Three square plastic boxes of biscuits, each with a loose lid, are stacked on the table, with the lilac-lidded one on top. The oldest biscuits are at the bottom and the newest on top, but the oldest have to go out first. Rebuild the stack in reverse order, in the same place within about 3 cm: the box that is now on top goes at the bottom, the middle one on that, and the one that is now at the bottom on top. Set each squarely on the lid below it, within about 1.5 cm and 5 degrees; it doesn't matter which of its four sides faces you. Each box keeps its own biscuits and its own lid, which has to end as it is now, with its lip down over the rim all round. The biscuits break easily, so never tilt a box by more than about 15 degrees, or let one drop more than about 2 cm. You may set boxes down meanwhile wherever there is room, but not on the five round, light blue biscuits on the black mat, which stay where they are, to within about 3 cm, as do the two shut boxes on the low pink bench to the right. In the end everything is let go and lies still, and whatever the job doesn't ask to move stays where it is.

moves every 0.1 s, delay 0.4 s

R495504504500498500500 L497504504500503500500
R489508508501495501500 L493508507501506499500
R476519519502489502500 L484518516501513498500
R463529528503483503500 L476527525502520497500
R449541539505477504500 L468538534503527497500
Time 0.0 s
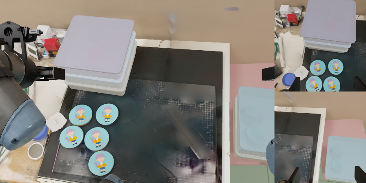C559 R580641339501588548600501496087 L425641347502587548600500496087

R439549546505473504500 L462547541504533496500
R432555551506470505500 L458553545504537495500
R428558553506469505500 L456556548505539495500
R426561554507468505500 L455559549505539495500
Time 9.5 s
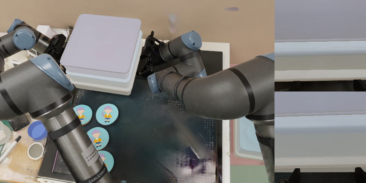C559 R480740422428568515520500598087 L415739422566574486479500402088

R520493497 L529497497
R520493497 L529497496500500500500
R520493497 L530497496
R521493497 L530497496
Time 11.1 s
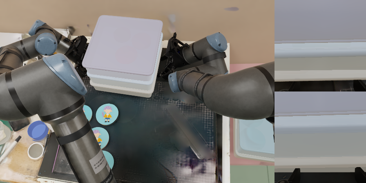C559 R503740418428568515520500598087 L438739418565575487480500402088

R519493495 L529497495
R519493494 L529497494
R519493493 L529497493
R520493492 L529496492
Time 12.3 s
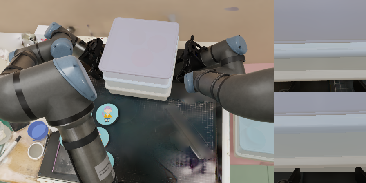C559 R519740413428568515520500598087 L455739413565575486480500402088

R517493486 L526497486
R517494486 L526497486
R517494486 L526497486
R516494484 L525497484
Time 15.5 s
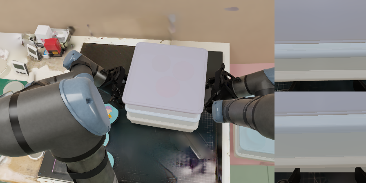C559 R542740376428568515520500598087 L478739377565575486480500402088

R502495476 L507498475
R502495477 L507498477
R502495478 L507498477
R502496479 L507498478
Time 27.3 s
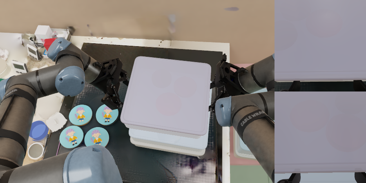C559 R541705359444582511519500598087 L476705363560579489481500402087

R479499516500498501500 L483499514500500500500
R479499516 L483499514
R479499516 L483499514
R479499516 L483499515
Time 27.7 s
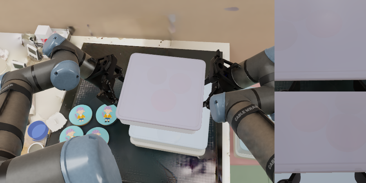C559 R537705363444582511519500598087 L472705367560579489481500402087

R478499516 L483499515
R478499516 L483499515500499500500
R478499516 L483499515
R478499516 L483499515
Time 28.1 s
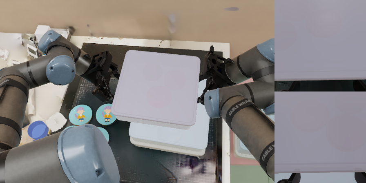C559 R533705367443582510518500598087 L468705370560579489481500402087

R479499516 L484499515
R479499516 L484499515
R478499516 L484499515
R478499516 L484499515
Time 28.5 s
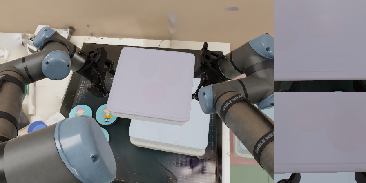C559 R529705371443582510518500598087 L463705374560579489482500402087

R478499516 L483499515
R478499516500499500500 L483499515
R478499516 L483499515
R478499517 L483499515
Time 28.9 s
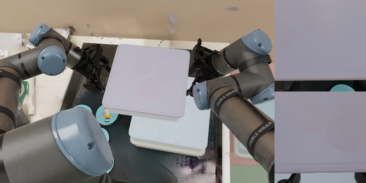C559 R525705375443582510518500598087 L459705378560579490482500402087

R479499516 L484500514
R479499516500498501500 L484500513500499499500
R479499516 L484500513
R478499516 L483500514
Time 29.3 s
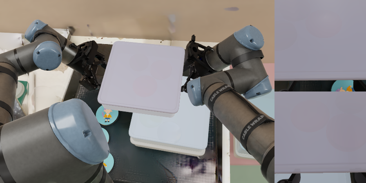C559 R520705379444582510517500598087 L455704382560579490483500402087

R478499516 L483499514
R477499516 L483499515
R477499516 L483499515
R477499516 L483499515
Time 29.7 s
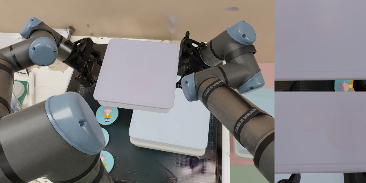C559 R516705384444582509516500599087 L451705386560579490483500401087

R478499515 L484499514
R478499515 L484500514
R478499515 L484500514
R478499515 L484500514
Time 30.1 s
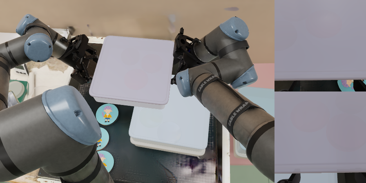C559 R512705388443582509516500599087 L447704389560579490484501401087

R478499516 L484500514
R478499516501499501500 L484499514
R478499516 L484499514500499500500
R478499516 L484499514
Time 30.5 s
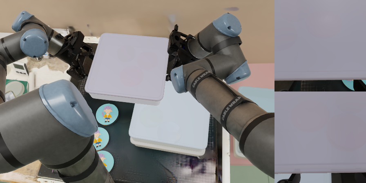C559 R507705391443582509516500599087 L442704393560579491484501401087

R479499516500498500500 L484500514
R478499516 L484500514
R478499515 L484500514
R478499515 L484500514
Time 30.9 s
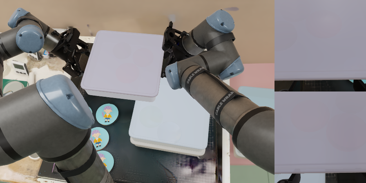C559 R503705395443582509516500599087 L438704397560579491484501401087

R478499515 L484499514
R477499515 L483499515
R477499515 L483499515
R477499516 L483499515
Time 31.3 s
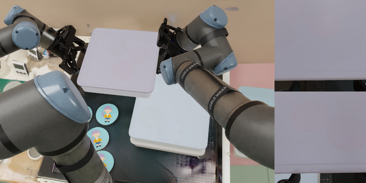C559 R499705400443582509515500599087 L434704401560579491485501401087

R478500515 L484500514
R478500515 L485500514
R478500515 L485500514
R478499515 L484500514
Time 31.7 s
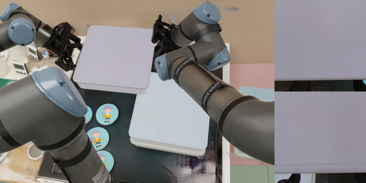C559 R495705404444582508515500599087 L430704405560579491485501401087

R478499515500499501500 L484500514500499499500
R477499516 L484500514
R477499516 L484500514
R477499516 L484499514
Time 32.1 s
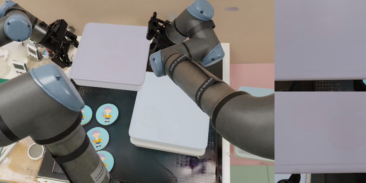C559 R491705408444582508515500599087 L425704408560580492485501401088

R478499515 L485499514
R479501515500499501500 L485501514
R479503514 L485502514
R478504515 L485504514
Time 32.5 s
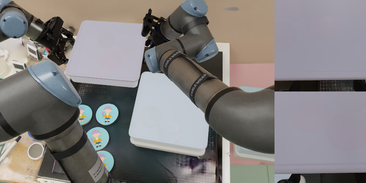C559 R486705412443582508514500599087 L421704412560579492486501401088

R479504513 L486505512
R480507513 L487508511
R481510512500499500500 L488511511
R482513512 L488513510
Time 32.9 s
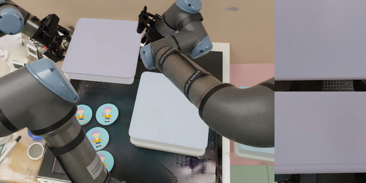C559 R482706416443582508514500599087 L417705416560579493486501401088

R483513510 L490514509
R485516509 L491516508
R487517508 L493518507
R487519507 L494520506
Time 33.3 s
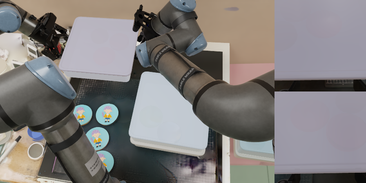C559 R479708419443582508514500599087 L413707419560579493486501401088

R488520506 L494522506
R488521506 L495523505
R490518505 L496519504499500500500
R491519504 L497520503
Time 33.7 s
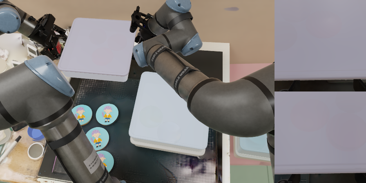C559 R476712421443582507513500599087 L411710421561579493486501401088

R492519503 L499520502
R493521502 L499522502
R494522502 L500524501
R494523501 L500525501
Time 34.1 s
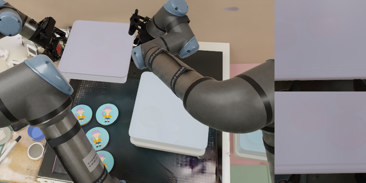C559 R475717423443582507513500599087 L409715423560579493486501401088

R494524501 L501526501
R494525501 L501526501
R494523501 L501524500
R495522500 L501523500
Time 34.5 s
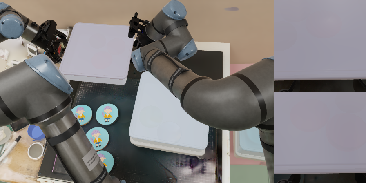C559 R474722424443582508513500599087 L409720423560580493487501401088

R495521499 L502522499
R496520499 L502521499
R496518499 L503520499
R496517499 L503519499
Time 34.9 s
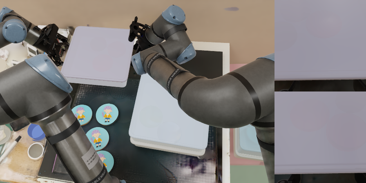C559 R473728424443582508513500599087 L408726424560580493487501401088

R496515499 L503517499
R496514499 L503515499
R496513499 L503514499
R496511499 L503512499
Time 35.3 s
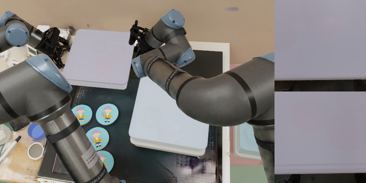C559 R473732424443582508513500599087 L408731424560580493487501401088

R496510499 L503511499
R496509499 L503510498
R496508499 L503509498
R496507499 L503509498
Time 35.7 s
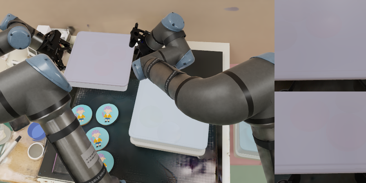C559 R473736424443582508513500599087 L408734424560580493487501401088

R496507499 L503508498
R496506499 L503508499
R496505499 L503507499
R496504499 L503507499
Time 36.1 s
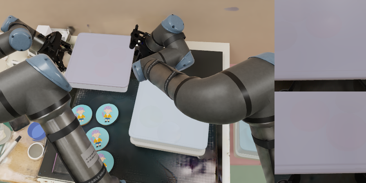C559 R473738424443582507513500599087 L408736424560580493487501401088

R496504498 L504506499
R496504498 L504505498
R496504498 L504505498
R496504499 L504505498
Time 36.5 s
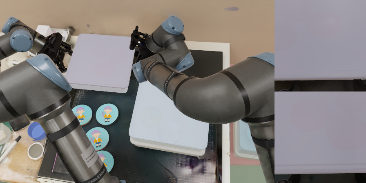C559 R473739424443582508513500599087 L408738424560580493487501401088

R495504499 L504505499
R495504499 L504506499
R495502499 L504505499
R495502499 L504505499
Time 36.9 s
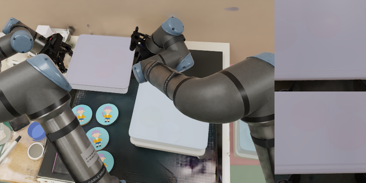C559 R473740424443582508513500599087 L408739424560580493487501401088

R496502499 L504505499
R496502499 L504505499
R496502499 L504504499
R496501499 L504503499
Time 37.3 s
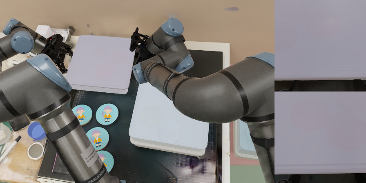C559 R473742424444582507513500599087 L408740424560580493487501401088

R496501499 L504503498
R496500499 L504502498
R496500499 L504502498
R496500499 L504501498
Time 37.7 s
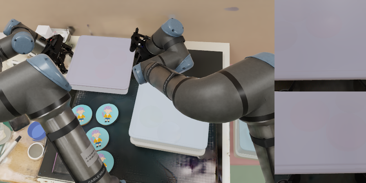C559 R473742424443582508513500599087 L408741424560580493487501401088

R496499499 L504501499
R496499499 L504501499
R496499499 L504501499
R496499499 L504501499
R496499499 L504501498
R496499499 L504501498
R496499499 L504501498
R496500499 L504503499
R496501499 L504506499
R496501499 L504507499
R496501499 L504507499
R504497498500499501500 L498503496
R512494497 L492499493
R529479495500499502500 L480488483499500498500
R546464494 L468478475
R557443493501501503500 L465461463500501498500
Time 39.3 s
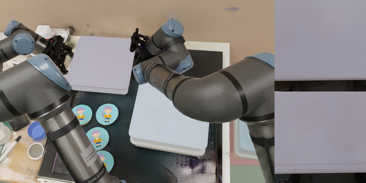C559 R473742424443582508513500599087 L408742424560580493487501401088

R562426491501501503500 L468448453
R564415488501501503500 L482441444500502498500
R565409484500501503500 L494438438
R573417474500502503500 L516447435500501498500
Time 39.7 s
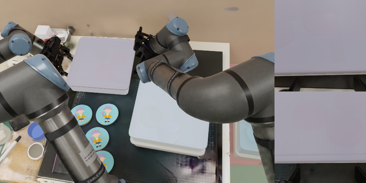C559 R480737423442581507513500599087 L403739420561579492486500401087

R580428465500502503500 L535457434500501498500
R588446454500502504500 L552471436500501497500
R594461446500502504500 L564482438500502497500
R597476441500501504500 L571492442500502497500
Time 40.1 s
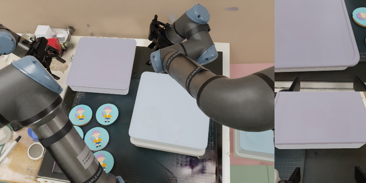C559 R495717420440580509514500599087 L399725407562578491485500401087

R598486437500501503500 L577498445
R599494435500501503500 L579502447
R598498433500502503500 L581504449500501498500
R596503429501502503500 L582506451
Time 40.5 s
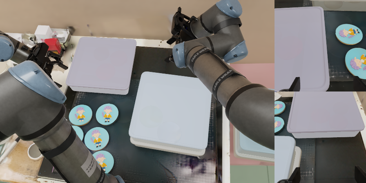C559 R516704408438578510515500599087 L411719391564576490484500401087

R593507426501502504500 L583507452500502498500
R581519420501502504500 L585508456
R570530415500502504500 L586509458500502498500
R544544413500502503500 L586510464
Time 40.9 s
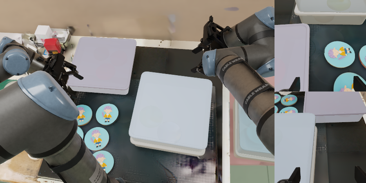C559 R539702392436576511516500599087 L430719378565575489483501401087

R521556414500501503500 L586511469500501498500
R499557425500501503500 L578511477500501498500
R484555436 L571511484
R478543455 L556509490500501498500
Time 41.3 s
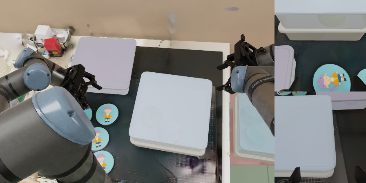C559 R558707373434574512518500598087 L450721367566574488482501402087

R475532469 L543508494
R481521482 L528505497
R487513490 L517503499
R492507494 L509502499
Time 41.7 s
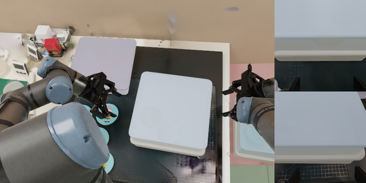C559 R557720356433573513519500598087 L468724361567573487481501402087

R496504497 L504501500
R498502498
R499502499
hold
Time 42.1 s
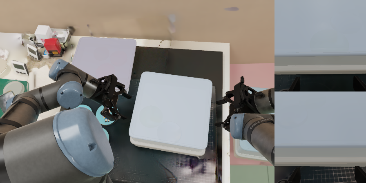C559 R553725352432573513519500598087 L475725361568572487480501402087

hold
hold
hold
hold
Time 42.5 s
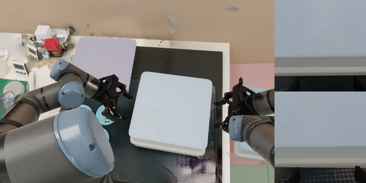C559 R552726351432573513519500598087 L475725360568572487480501402087

R497501500501501501500 L503502500
R494502501 L506503499
R490504501 L510504499
R488505501 L512505499
R488505501 L512505499
R488504501 L512505499
R488503500 L512504499
